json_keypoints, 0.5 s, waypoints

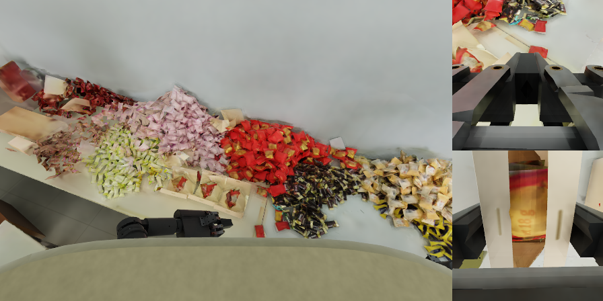R 205 -631 86, 5 -1 -100, -22 -98 0, 58. L 365 -11 150, 25 -72 -64, -94 -33 0, 0. Base. Camera 119 -1 865, 64 -1 -77, 0 -100 1
{"right": {"points": [198.1, -629.8, 206.2, 213.3, -593.1, 86.3, 195.9, -669.6, 86.4]}, "left": {"points": [334.5, 76.4, 226.5, 355.3, -13.8, 149.5, 374.2, -7.2, 149.6]}, "base": [0.0, 0.0, 0.000]}

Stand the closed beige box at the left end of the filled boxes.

{"right": {"points": [193.4, -640.8, 200.3, 208.2, -605.7, 80.3, 191.2, -680.2, 80.7]}, "left": {"points": [334.4, 76.3, 226.5, 355.3, -13.9, 149.5, 374.2, -7.3, 149.6]}}
